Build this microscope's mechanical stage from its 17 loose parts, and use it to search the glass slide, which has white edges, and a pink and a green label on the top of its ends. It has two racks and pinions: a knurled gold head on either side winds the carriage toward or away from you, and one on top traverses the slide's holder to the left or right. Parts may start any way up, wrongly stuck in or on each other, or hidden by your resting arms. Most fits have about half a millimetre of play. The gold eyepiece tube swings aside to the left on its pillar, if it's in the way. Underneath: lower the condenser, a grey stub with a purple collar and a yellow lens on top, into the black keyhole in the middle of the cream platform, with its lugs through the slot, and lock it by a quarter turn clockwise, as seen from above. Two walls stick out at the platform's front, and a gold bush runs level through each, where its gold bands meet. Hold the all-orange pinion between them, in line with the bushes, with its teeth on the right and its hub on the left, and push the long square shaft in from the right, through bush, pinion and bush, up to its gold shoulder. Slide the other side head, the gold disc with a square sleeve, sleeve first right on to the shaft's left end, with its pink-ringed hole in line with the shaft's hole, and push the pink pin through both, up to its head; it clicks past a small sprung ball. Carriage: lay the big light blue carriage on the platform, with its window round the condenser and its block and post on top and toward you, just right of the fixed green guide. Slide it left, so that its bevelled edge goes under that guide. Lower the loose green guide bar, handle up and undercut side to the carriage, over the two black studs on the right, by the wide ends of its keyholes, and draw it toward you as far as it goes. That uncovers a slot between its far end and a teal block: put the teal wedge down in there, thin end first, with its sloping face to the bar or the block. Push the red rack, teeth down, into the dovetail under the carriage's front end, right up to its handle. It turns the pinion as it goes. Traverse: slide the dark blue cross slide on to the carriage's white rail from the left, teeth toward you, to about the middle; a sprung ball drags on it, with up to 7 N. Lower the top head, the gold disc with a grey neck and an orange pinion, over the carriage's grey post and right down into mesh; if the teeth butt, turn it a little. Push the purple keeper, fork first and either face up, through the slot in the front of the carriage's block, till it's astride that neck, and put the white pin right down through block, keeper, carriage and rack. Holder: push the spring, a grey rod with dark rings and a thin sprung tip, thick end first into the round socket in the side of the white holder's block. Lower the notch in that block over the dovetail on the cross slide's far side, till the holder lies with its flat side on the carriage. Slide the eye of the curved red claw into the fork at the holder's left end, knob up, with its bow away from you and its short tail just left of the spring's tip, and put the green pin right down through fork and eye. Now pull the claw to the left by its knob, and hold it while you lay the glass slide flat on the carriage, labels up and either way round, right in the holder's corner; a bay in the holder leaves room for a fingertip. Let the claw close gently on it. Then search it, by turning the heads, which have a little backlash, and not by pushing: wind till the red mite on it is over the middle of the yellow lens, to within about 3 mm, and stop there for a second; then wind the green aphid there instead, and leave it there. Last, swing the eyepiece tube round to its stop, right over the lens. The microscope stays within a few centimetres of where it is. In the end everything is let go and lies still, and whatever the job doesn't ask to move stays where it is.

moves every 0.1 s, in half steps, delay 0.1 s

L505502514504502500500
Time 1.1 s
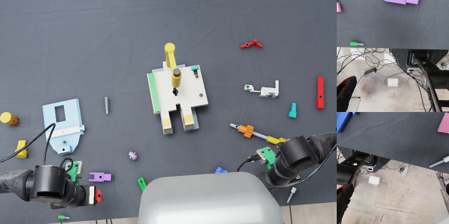C576 R573724249502596472595507531099 L442715241503599484600498507100

L518504555512506499500
L539504609524512498500
L567500659536516497500
L597490691546522495500
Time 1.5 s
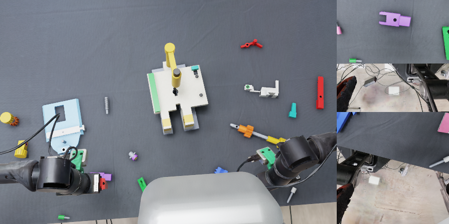C576 R573724249502596472595507531099 L446716254503600495600497504100

L628476707553528494500
L654460707555530494500
L675446693556532496500
L687434669554532496500
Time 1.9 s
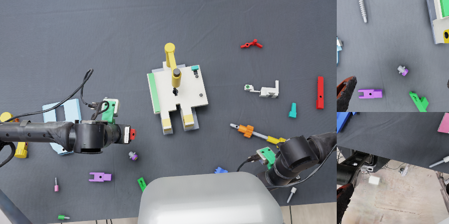C576 R573724249502596472595507531099 L468711295508595531599496488100

L687430635548530495500
L669432602542526497500
L638442566532520498500
L592462534520514499500
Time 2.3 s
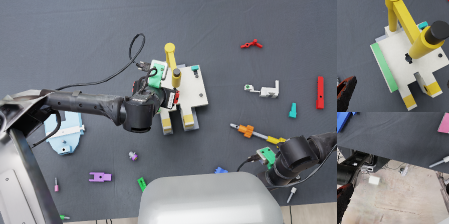C576 R573724249502596472595507531099 L498699320517580557596500471100

L547480513508508499500
L516492505
L506494504
L504494502
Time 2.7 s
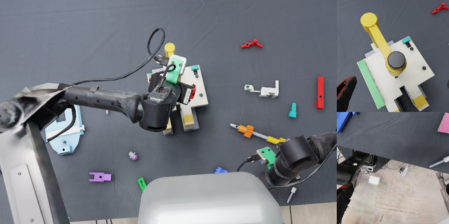C576 R573724249502596472595507531099 L507696323521577561594501466100

L504494502
L502496502
hold
hold
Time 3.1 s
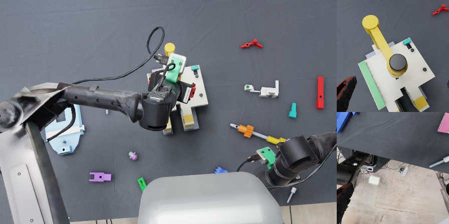C576 R573724249502596472595507531099 L507695324521576561594501467100

hold
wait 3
L502508506500500500460
L501516512500500500460
L501522512500500500465
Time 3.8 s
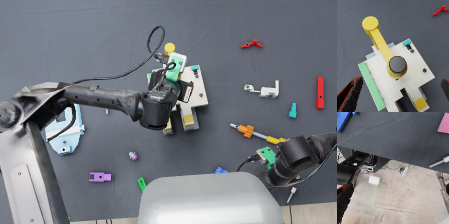C576 R573724249502596472595507531099 L507695324521576562594501467077

L499524510498498500484
L499522508498498500494
L501520508
L502520506
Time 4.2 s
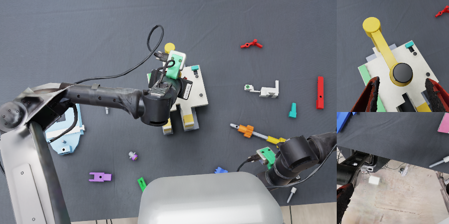C576 R573724249502596472595507531099 L507698327520576562595501468052

L502518504
L502516504
L502516502
L502516502
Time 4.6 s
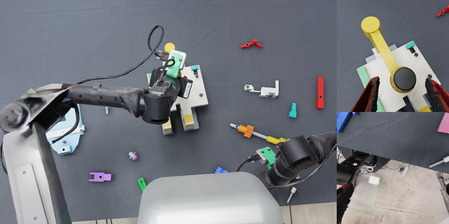C576 R573724249502596472595507531099 L507700328520576562595501468052

L502514502
L502512502
L502512500
L502512500
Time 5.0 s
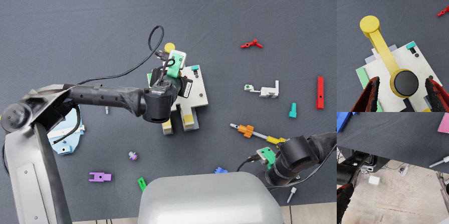C576 R573724249502596472595507531099 L507702329520576562595501468052

L502512500
L502510502
L502510500
L502510500
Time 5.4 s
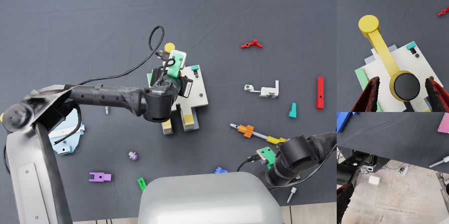C576 R573724249502596472595507531099 L507703330520576562595501468052

L502512500
L500512500
L500510500
L500510500
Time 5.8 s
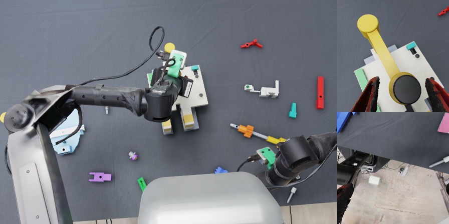C576 R573724249502596472595507531099 L508704330520576562595501468052

L502510502
L502512500
L502510500
L500508498
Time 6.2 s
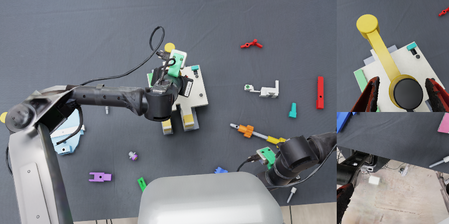C576 R573724249502596472595507531099 L508705331520576562595501468052

L500506498
L500506498
L500506498
L500504498
hold
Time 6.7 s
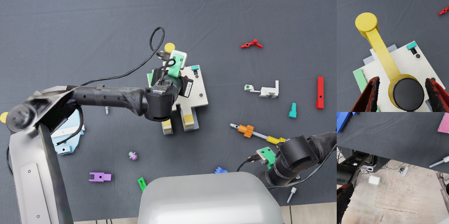C576 R573724249502596472595507531099 L508705331520576562595501468052

L500502500498500500494
L500500500498500500494
L500500500500500500488
L500500500500500500488
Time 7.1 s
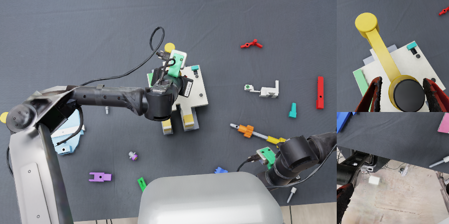C576 R573724249502596472595507531099 L508705331520576561595501468045

L500500498500500500488
L500500498500500500489
L500500500500500500492
hold
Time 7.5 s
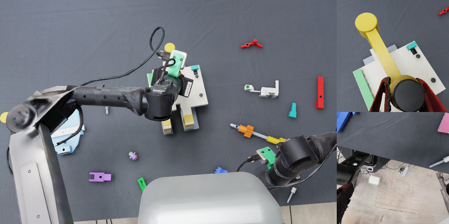C576 R573724249502596472595507531099 L508705331520576561595501468029

hold
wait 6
L488500497500506500495
L476498496500512500508
L476498496500512500500
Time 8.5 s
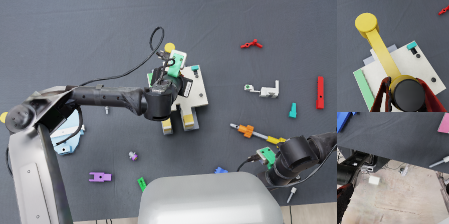C576 R573724249502596472595507531099 L507705331522576561594501465028

L472498498500512500500
L466498498498514500500
L468500498498508502500
L466500500498506502500
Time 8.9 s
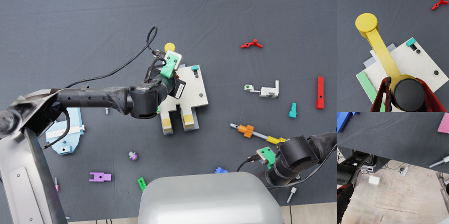C576 R573724249502596472595507531099 L503705330529576558589501455028

L464498503500512502500
L466498506500508500500
L461498507500506500500
L459498511500510502500
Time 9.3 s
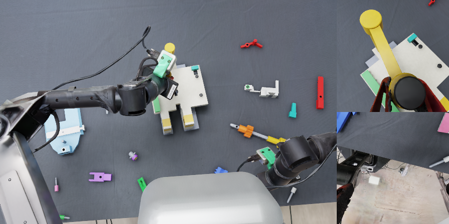C576 R573724249502596472595507531099 L500706330533576556585501448028

L461498513500506502500
L459498513498506500500
L459498517500510500500
L461498517
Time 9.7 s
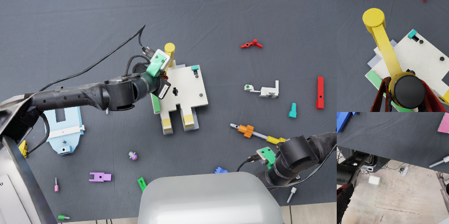C576 R573724249502596472595507531099 L496706330540576551578501437028

L460498521500502502500
L458498525500508502500
L460496525500504500500
L458498527502502500500
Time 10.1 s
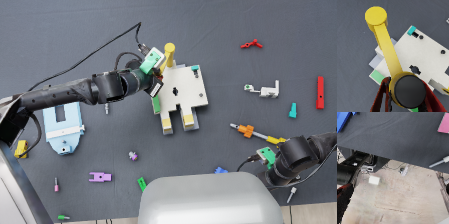C576 R573724249502596472595507531099 L493706331544577547573500432028

L456498531502508502500
L458498531
L459496535502500502500
L464496534502508502500
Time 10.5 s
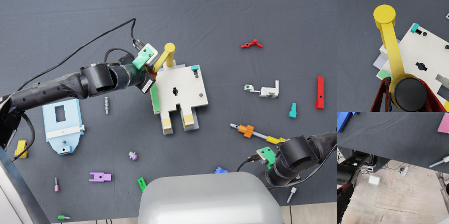C576 R573724249502596472595507531099 L488706334547577543567500426028

L468496528502506500500
L472496532502506500500
L474496532502512500500
L480496527
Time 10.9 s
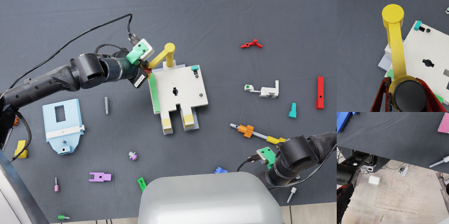C576 R573724249502596472595507531099 L485706337550577539561501421028

L480496527500504500500
L482494529500510500500
L482494527502506500500
L484494527502506500500
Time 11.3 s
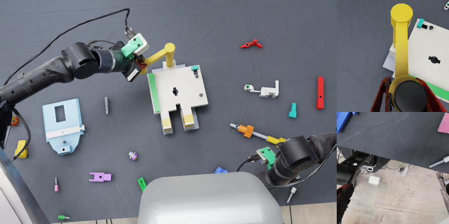C576 R573724249502596472595507531099 L482706341553577535555501416028

L486496527500510500500
L486496529500508500500
L490494527500506500500
L492494524500506500500
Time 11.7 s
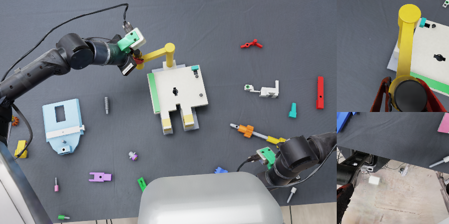C576 R573724249502596472595507531099 L480706345556577531548501412028

L492494526502506500500
L494494522502506500500
L494494522500504500500
L497494520500504500500
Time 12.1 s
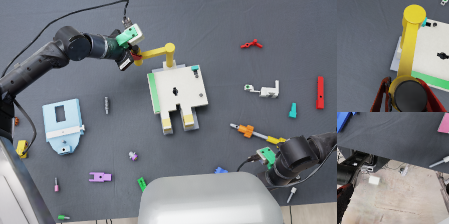C576 R573724249502596472595507531099 L479706348558577527542501409028

L497494520502504500500
L497494516502504500500
L499494516500504500500
L499494516
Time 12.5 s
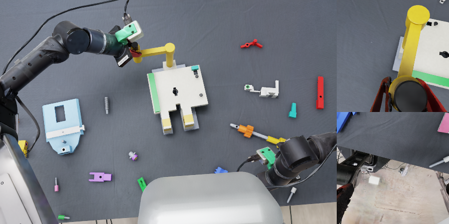C576 R573724249502596472595507531099 L478706350559577525538501407028

L499494514502500498500
L499496510502502498500
L499496512
L499496512500502500500
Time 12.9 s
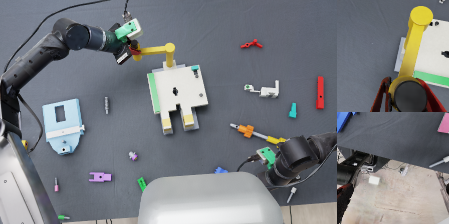C576 R573724249502596472595507531099 L478706352559577524537501407028

L499496512
L499494510500502500500
L499494510
L499496510
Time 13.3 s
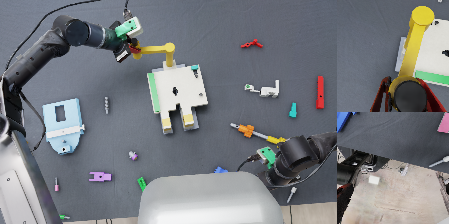C576 R573724249502596472595507531099 L478706353560577522534501406028

L499496510502502500500
L499494510
L499494510
L499496510500502500500
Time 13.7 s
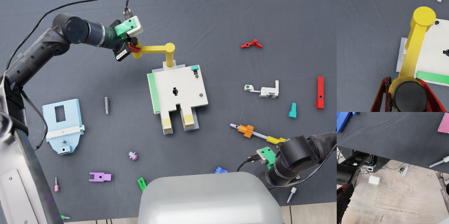C576 R573724249502596472595507531099 L478706354560577522533501406028

L499496512
L499496510
L499494508
L500494506
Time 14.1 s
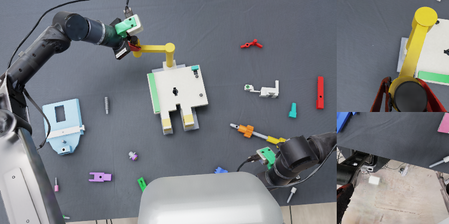C576 R573724249502596472595507531099 L478706355560577520531501405028

L500494506
L500496504
L500494504
L500494504
L500496504
L500496504
L500496504
L500496502
L500496502
L500496502
L500496502
hold
L500496502
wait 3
L500496502502500500528
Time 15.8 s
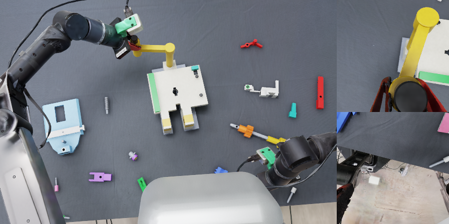C576 R573724249502596472595507531099 L478706355560577521532501405028

L500498502502500500528
L499508492498502500517
L499518488
L501518490
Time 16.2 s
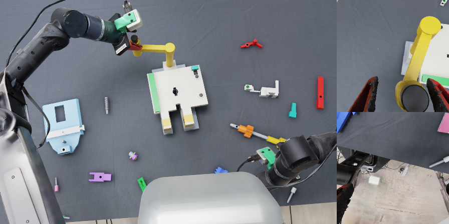C576 R573724249502596472595507531099 L478703357560576523533503406055

L501512492
L500506494
L492494493
L484484493
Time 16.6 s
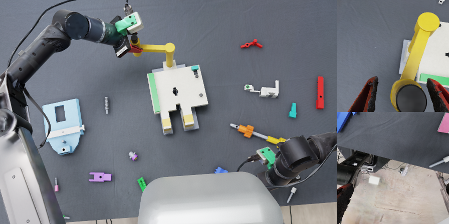C576 R573724249502596472595507531099 L478705356561577522532502405055

L476476494
L474470496
L476468498
L476468498500498502500
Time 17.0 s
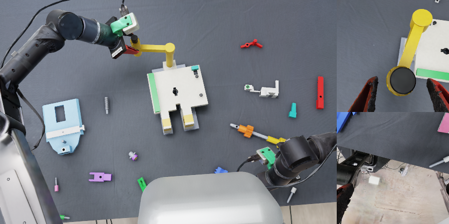C576 R573724249502596472595507531099 L475702354561577521531501405055

L476468496
L482472499
L480472499
L480470497
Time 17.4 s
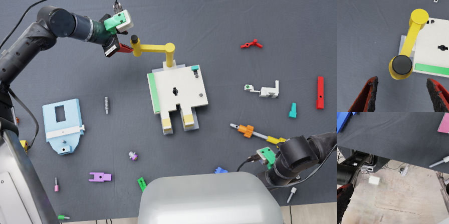C576 R573724249502596472595507531099 L472698353560577521532501405055

L478468496
L476466498
L476468498
L476466498
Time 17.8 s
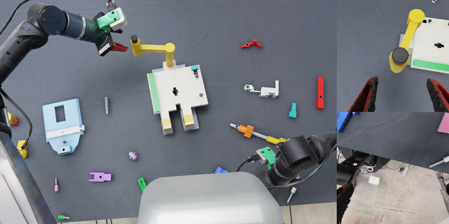C576 R573724249502596472595507531099 L468694352560577520532500405055

L478468496
L482472497
L488482499
L494488502
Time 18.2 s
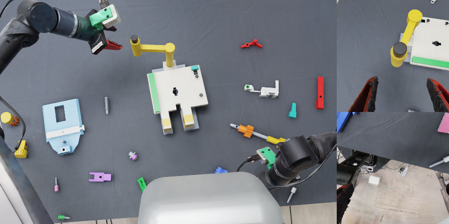C576 R573724249502596472595507531099 L465690351560577521532500405055

L498492502
L500492502
L500494502
L498494502
L498494502
L500496502
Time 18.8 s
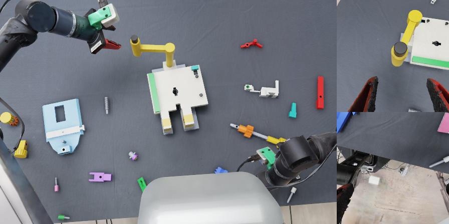C576 R573724249502596472595507531099 L465689351560577521533501405055

hold
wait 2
L501514490500506500500
L502550466500518506500
L503598432497534510500
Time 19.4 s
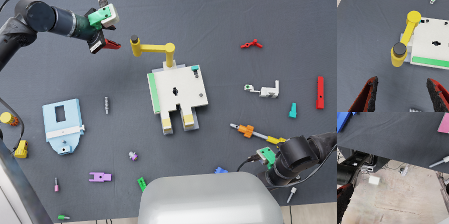C576 R573724249502596472595507531099 L465689350560577520529502404055

L505646392495550514500
L502672360493560512500
L502676332491570507500
L497668313492572503500
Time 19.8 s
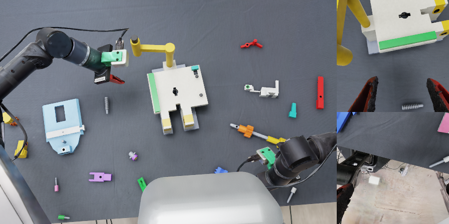C576 R573724249502596472595507531099 L467718324556582493483503401055

L497648305492570497500
L495622311492564493500
L492594333493556491500
L493566367493542491500
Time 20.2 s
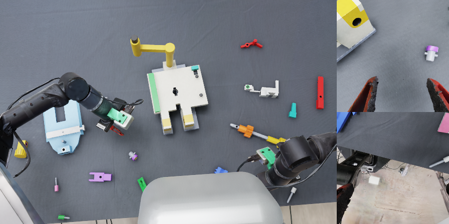C576 R573724249502596472595507531099 L466741289549580466439503420055

L496542416494524494500
L497522460498510498500
L497510486
L498504496
